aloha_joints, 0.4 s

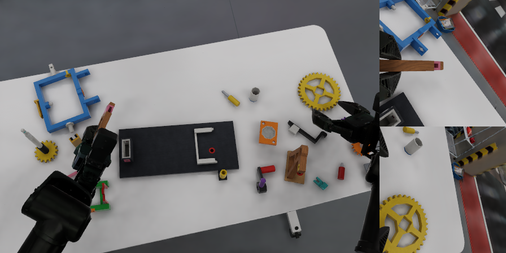R joints -14 -27 -26 -75 -7 39 52, 546 -487 77, 80 32 -51, 19 -94 -28, 96. L joints -23 31 -38 -109 21 58 15, 577 151 80, 80 -11 -60, -42 -80 -42, 16. Camera 149 -28 1099, 36 -7 -93, -18 -98 0
[-0.409, 0.549, -0.655, -1.908, 0.371, 1.013, 0.255, 0.17, -0.242, -0.472, -0.459, -1.309, -0.126, 0.676, 0.902, 1.00]

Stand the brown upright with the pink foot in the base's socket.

[-0.578, 0.642, -0.899, -1.975, 0.244, 1.115, 0.162, 0.01, -0.242, -0.472, -0.459, -1.309, -0.126, 0.676, 0.902, 1.00]
